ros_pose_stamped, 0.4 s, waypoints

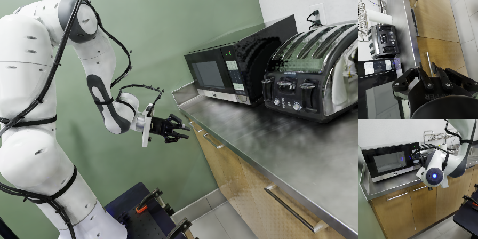R 461 198 8, 63 -56 -54, -44 32 -84, 36. Camera 129 -579 384, 36 87 -34, 79 -48 -39
pose: {position: {x: 0.4614, y: 0.1976, z: 0.0077}, orientation: {x: -0.382, y: 0.791, z: -0.441, w: 0.182}}
gripper: {position: 0.0356}

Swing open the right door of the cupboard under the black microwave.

pose: {position: {x: 0.5138, y: 0.2097, z: -0.0731}, orientation: {x: -0.433, y: 0.717, z: -0.507, w: 0.205}}
gripper: {position: 0.0357}
